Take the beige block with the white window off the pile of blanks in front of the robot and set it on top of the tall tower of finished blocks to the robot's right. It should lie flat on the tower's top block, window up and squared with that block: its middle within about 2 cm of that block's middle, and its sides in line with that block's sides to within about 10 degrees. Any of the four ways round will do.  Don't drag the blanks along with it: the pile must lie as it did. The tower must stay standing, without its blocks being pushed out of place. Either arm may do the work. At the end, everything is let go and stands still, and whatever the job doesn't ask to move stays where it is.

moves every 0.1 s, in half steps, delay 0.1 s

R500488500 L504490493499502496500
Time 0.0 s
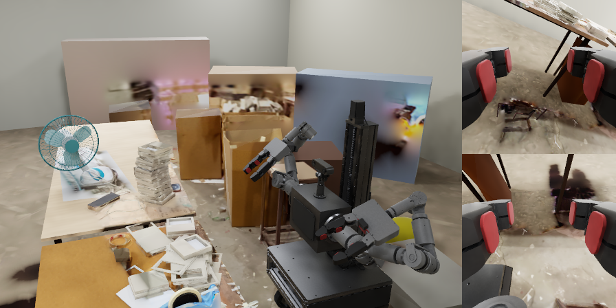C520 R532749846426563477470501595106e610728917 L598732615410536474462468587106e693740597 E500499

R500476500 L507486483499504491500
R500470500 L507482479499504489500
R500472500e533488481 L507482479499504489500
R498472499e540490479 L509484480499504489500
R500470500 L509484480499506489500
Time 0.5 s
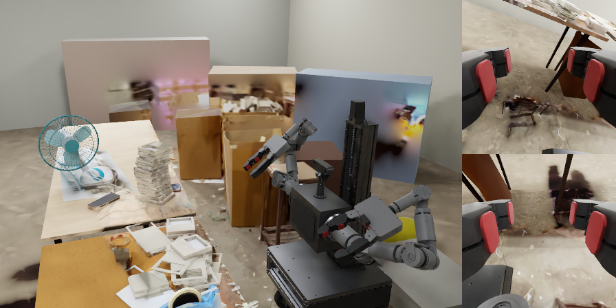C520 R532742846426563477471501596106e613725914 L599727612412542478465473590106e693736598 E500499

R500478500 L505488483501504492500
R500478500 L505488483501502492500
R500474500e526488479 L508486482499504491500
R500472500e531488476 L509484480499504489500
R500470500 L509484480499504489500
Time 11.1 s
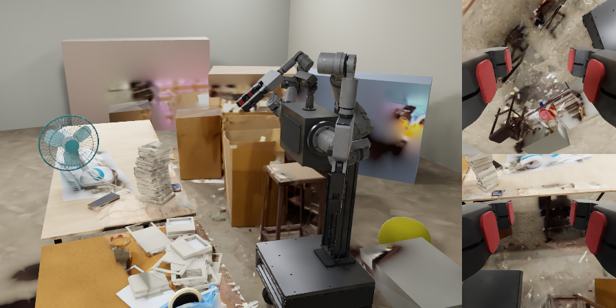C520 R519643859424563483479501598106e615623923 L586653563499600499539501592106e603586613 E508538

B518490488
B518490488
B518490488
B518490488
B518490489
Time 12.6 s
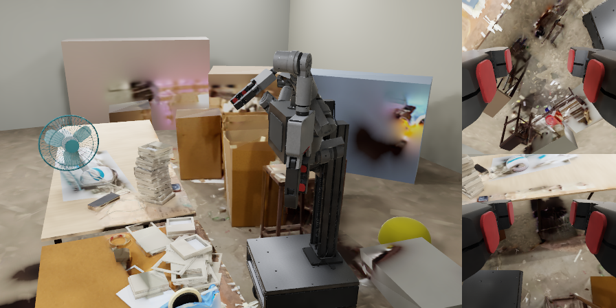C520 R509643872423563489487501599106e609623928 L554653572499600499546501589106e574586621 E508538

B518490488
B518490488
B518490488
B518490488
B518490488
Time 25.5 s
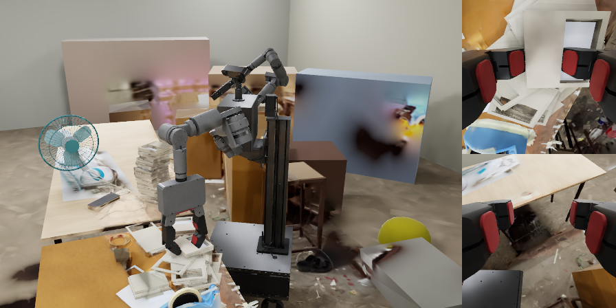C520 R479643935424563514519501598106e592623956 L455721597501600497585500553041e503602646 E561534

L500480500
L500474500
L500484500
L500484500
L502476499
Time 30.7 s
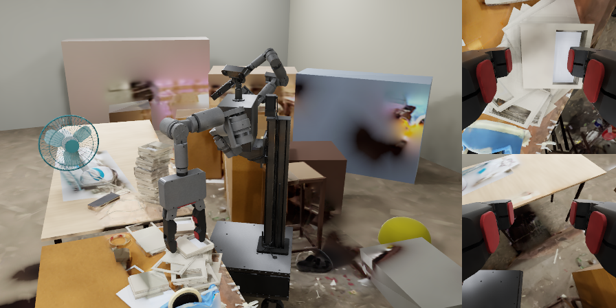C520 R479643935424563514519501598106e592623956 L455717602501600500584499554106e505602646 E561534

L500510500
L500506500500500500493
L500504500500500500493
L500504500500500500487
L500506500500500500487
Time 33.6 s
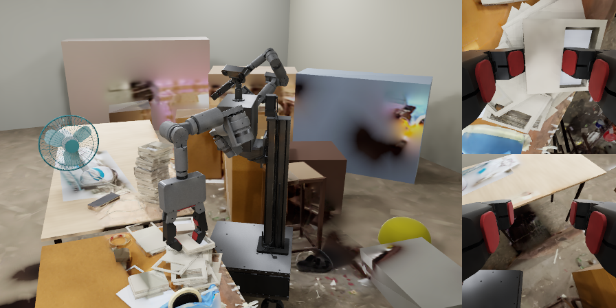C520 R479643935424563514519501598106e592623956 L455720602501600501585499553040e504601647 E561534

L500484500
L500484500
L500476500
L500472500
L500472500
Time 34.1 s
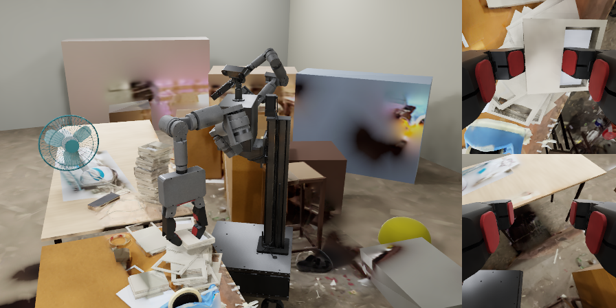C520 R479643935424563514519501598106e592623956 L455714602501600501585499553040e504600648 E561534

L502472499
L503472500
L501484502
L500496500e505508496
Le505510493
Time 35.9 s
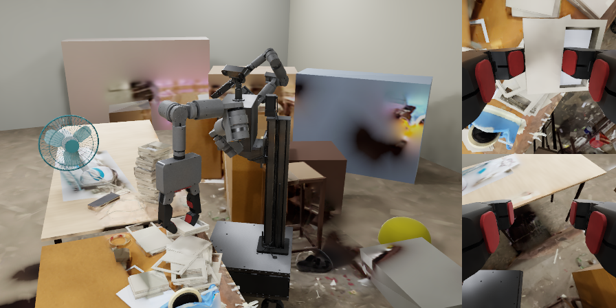C520 R479643935424563514519501598106e592623956 L449701603496600499574504567040e504597650 E561534

L463458515499474508490e495486512
L460454517500472510490e493484514
L457452520502470509490e491484515
L455450524502468509490e490484516
L452448529500468510490e494482518
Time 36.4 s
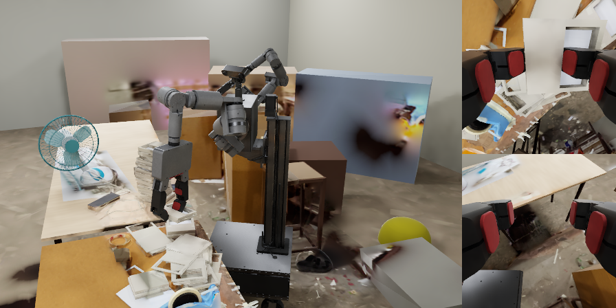C520 R479643935424563514519501598106e592623956 L438689608489599497554509584039e503593653 E561534

L450444533500468510490e495482519
L449444539503468510490e490482519
L449444545503468510490e488482520
L447444549505468509490e487482521
L446444554506468511490e484482521
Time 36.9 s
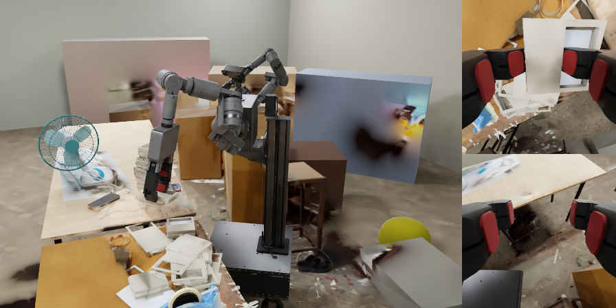C520 R479643935424563514519501598106e592623956 L425674618480598495525510596039e501589658 E561534

L447446562506468511490e486482524
L447448567508470509490e483482524
L450452575509470508490e479484522
L454454579508470506490e481484524
L456458582509472505490e479484525
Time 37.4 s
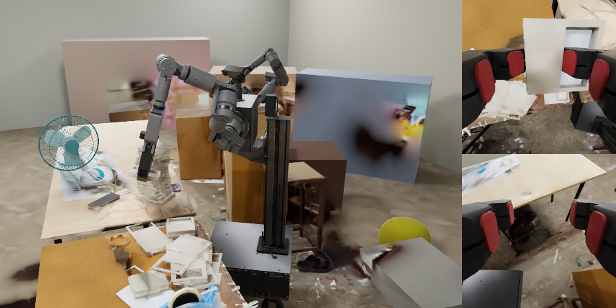C520 R479643935424563514519501598106e592623956 L411660635473596495496504600039e496584664 E561534

L459464588511474504490e479486525
L462468593511474504490e479488525
L468474596511474504490e481488524
L475478598511476501490e479490522
L480484602512478498490e473490524
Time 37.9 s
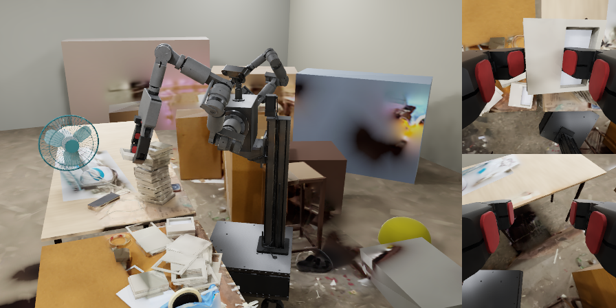C520 R479643935424563514519501598106e592623956 L401651659470595498471493595039e491580671 E561534

L484490601512478498490e475492523
L490492601510480497490e477494522
L496496599512480495490e474494522
L503502598511480494490e475496520
L506504596509482492490e475496520
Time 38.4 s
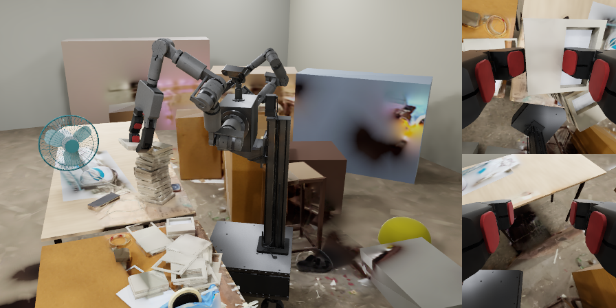C520 R479643935424563514519501598106e592623956 L398648686473596503453484587039e484578676 E561534

L511508592509484492490e475498520
L517510587508484491490e477498516
L520512582508484491490e477500516
L524514576505484491490e479500515
L527514571505486491490e479500515
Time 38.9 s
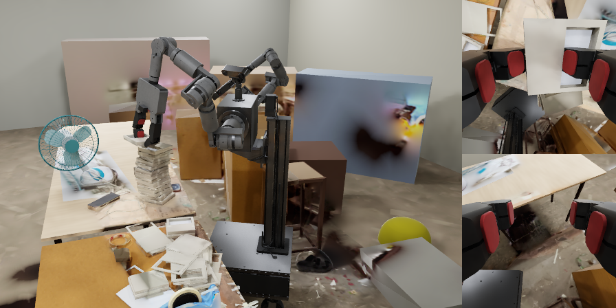C520 R479643935424563514519501598106e592623956 L402650709479598507438482576039e478578681 E561534

L528514565505488491490e482502512
L527514558505490491490e482502512
L529512551504490492490e482502512
L527512545504490492490e483502511
L525510539501492492490e483502511
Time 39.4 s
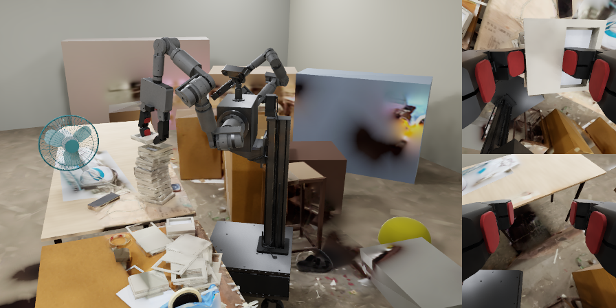C520 R479643935424563514520501598106e592623956 L409653724486599509429484568039e473578684 E561534

L524510532501494492490e485502510
L522508526501494494490e491502505
L515506521502494496490e494502502
L511504514e494502502
L506504508e496502501
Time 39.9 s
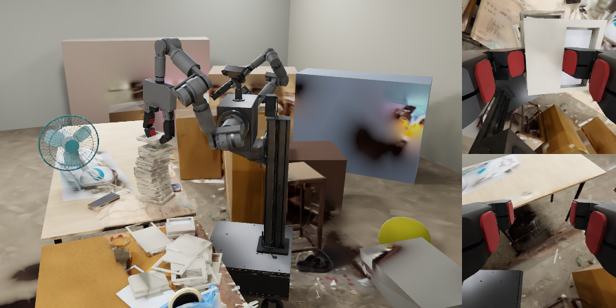C520 R479643935424563514520501598106e592623956 L414655732491599510424487564039e470578686 E561534

L503502503e497502503
hold
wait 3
L499508498
L497516497501500502490
L497518497503500503490
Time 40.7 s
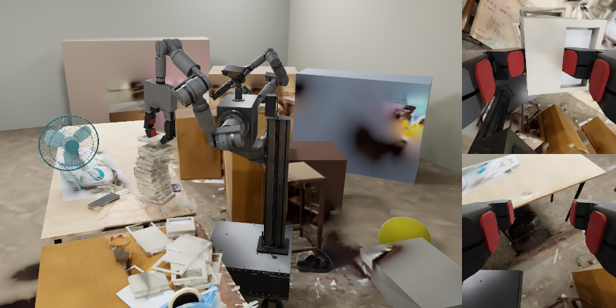C520 R479643935424563514520501598106e592623956 L415656733492599510424487564039e470579685 E561534

L497518497505498503490
L497514497e493518469
L499510498e486516480
L500508500
L500506500
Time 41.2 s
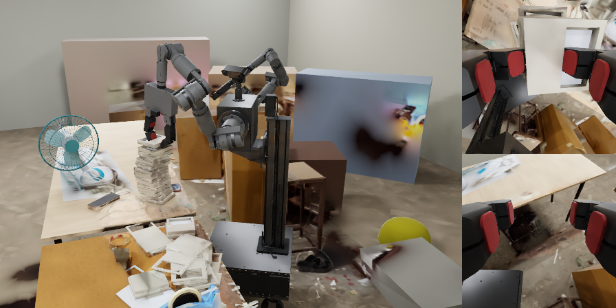C520 R479643935424563514519501598106e592623956 L415660732490599513424484563038e470582679 E561534

L500500500498500501540
L500496500500500500540
L500490500500500500540e488504502
L500486500500500500532
L500482500500500500524
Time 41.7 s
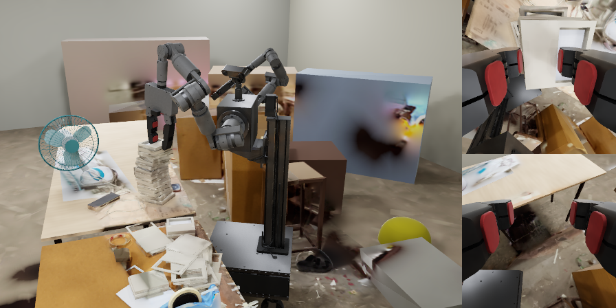C520 R479643935424563514519501598106e592623956 L415659732490599512424484563092e469582679 E561534

L500478500500500500506
L500476500
L500474500
L502484499
L502484499
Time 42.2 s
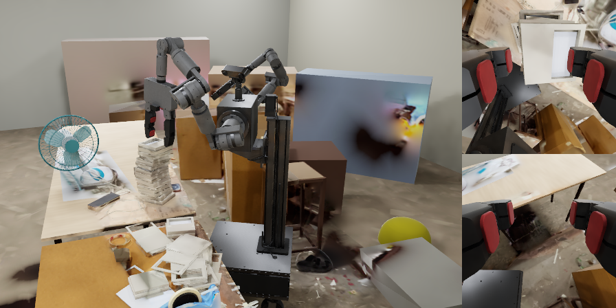C520 R479643935424563514519501598106e592623956 L414653731490599512424484563106e469581683 E561534

L500478500e486500514
L500484500e484504508
L500488500
L500482500
L500488500
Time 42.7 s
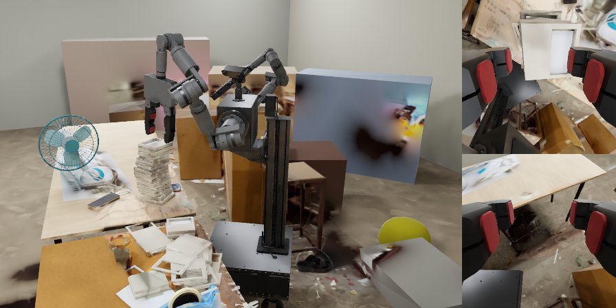C520 R479643935424563514519501598106e592623956 L415648732490599512424484563106e467580685 E561534

hold
hold
hold
hold
hold
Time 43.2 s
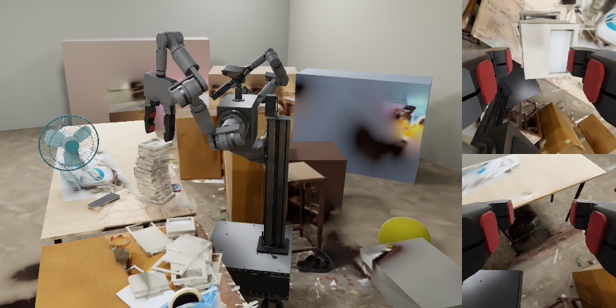C520 R479643935424563514519501598106e592623956 L415647732490599512424484563106e467580686 E561534

hold
hold
hold
hold
hold
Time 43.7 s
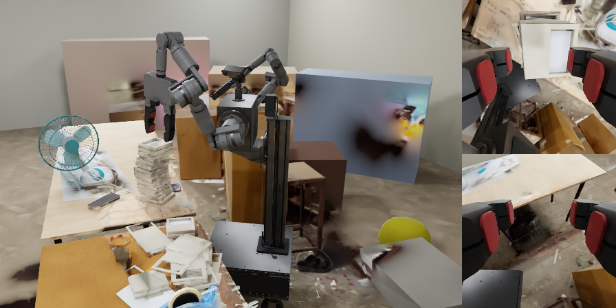C520 R479643935424563514519501598106e592623956 L415647732490599512424484563106e467580686 E561534

hold
hold
hold
hold
hold
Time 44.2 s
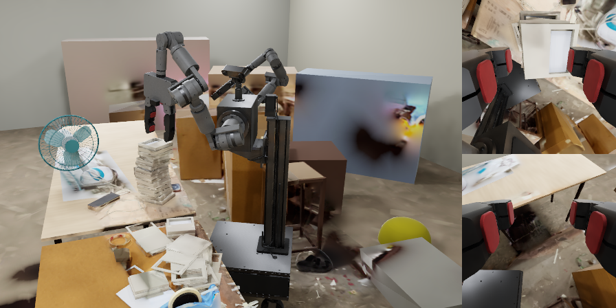C520 R479643935424563514519501598106e592623956 L415647732490599512424484563106e467580686 E561534

done
